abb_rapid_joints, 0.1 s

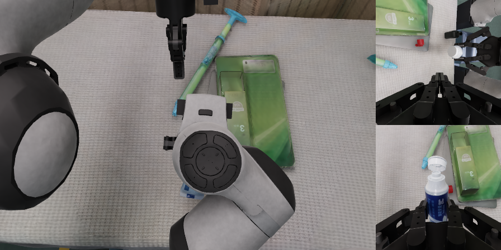R joints -3 -19 45 -159 -8 167 4, 377 31 192, 44 5 -90, 3 -100 -5, 28. L joints 5 26 -21 -86 -6 79 24, 506 80 267, -58 -9 -81, -81 -5 59, 1. Camera 103 26 840, 44 4 -90, 9 -100 0
T_ROB_R: MoveAbsJ [-3.0,-19.1,45.0,-158.6,-7.7,166.7,4.1], vmax, fine, tool0;
T_ROB_R: g_MoveTo 27.7;
T_ROB_L: MoveAbsJ [4.7,26.4,-20.9,-86.5,-6.0,78.7,24.2], vmax, fine, tool0;
T_ROB_L: g_MoveTo 1.5;

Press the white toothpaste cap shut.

T_ROB_R: MoveAbsJ [-2.5,-22.8,44.3,-160.5,-9.2,167.7,2.3], vmax, fine, tool0;
T_ROB_R: g_MoveTo 0.4;
T_ROB_L: MoveAbsJ [1.7,31.7,-20.9,-78.3,-5.6,73.1,19.9], vmax, fine, tool0;
T_ROB_L: g_MoveTo 0.0;
